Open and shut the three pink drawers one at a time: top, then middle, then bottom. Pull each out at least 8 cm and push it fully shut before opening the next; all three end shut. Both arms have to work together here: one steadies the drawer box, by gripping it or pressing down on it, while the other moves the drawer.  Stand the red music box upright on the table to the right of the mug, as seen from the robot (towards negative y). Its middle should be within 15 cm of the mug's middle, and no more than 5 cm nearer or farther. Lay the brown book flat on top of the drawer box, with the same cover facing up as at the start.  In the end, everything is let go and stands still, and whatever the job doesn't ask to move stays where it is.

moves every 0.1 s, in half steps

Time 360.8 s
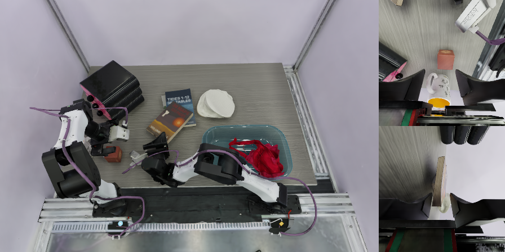C559 R466724371478518596497402518051 L411712354534594507504506400085

R512516504498496494500 L528412514517464475500
R514516504497498492460 L522404520517456471500
R511516502498498494460 L519398525519452468500
R511502500510500499465 L517392526520452466500
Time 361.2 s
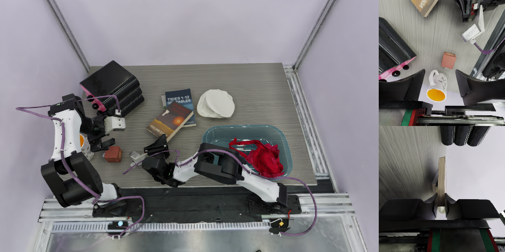C559 R466724371477518596495402517018 L413700357542588522523513404085

R511492496522500501488 L517392526519454464500
R513480493529502503489 L513390525521454463500
R512482492531502504491 L511388526521454463500
R516498492525504498491 L511416519515466471500
